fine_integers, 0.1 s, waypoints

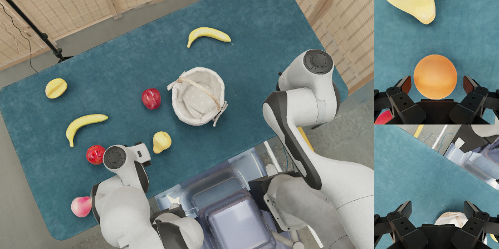R 329 -253 303, 1 0 -100, -63 78 -1, 85. L 293 304 62, 1 0 -100, -99 -11 -1, 85. Camera 150 127 1332, 18 -6 -98, -31 -95 0
32938,-25256,30333,-10425,29546,-37,8484,29310,30420,6224,-23401,20885,-54,8492

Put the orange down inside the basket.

33003,-25206,30327,-10338,29608,38,8500,29630,30107,4224,-23321,21097,-13,8491
